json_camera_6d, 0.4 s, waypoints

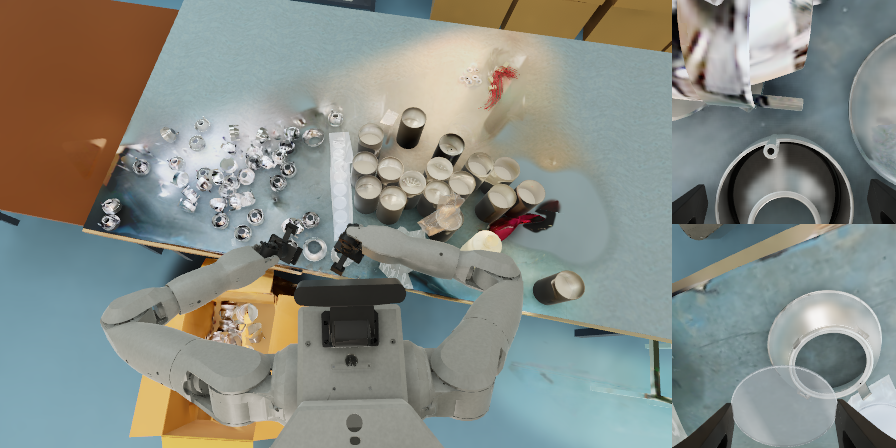R 54 108 1348, 2 34 94, -85 -48 20, 53. L -178 90 1426, 23 -4 97, 87 46 -18, 83. Camera 1399, -2 -33 -94
{"right": {"position": [0.054, 0.108, 1.348], "rotation": [-0.522, 0.806, -0.280, -0.853, -0.485, 0.195], "gripper": 0.053}, "left": {"position": [-0.178, 0.090, 1.426], "rotation": [0.441, -0.886, -0.143, 0.868, 0.462, -0.182], "gripper": 0.083}}

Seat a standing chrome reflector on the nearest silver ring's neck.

{"right": {"position": [0.033, 0.097, 1.355], "rotation": [-0.493, 0.824, -0.280, -0.870, -0.459, 0.182], "gripper": 0.050}, "left": {"position": [-0.178, 0.091, 1.426], "rotation": [0.440, -0.887, -0.139, 0.870, 0.459, -0.181], "gripper": 0.083}}
